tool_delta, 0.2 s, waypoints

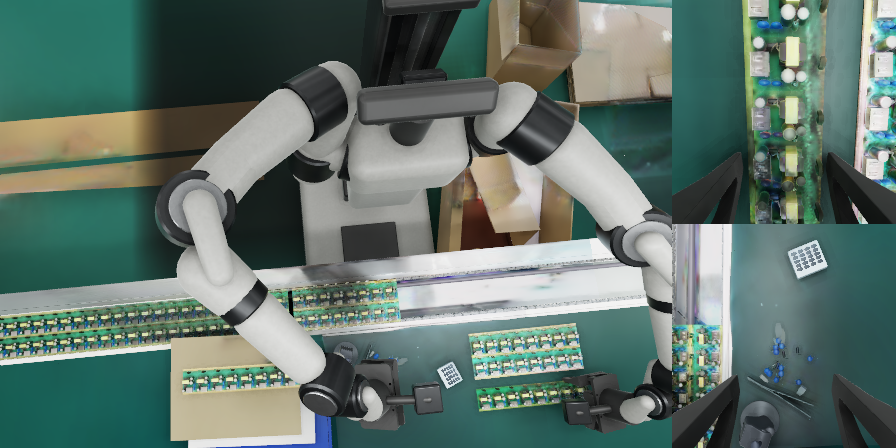R 107 766 -172, 47 88 5, 11 0 -99, 59. L 511 906 -225, -30 95 -2, -9 0 100, 53. Base. Camera 919, 0 99 16, 100 0 0

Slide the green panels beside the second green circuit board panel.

R500500500500500500501 L500499501500500500508
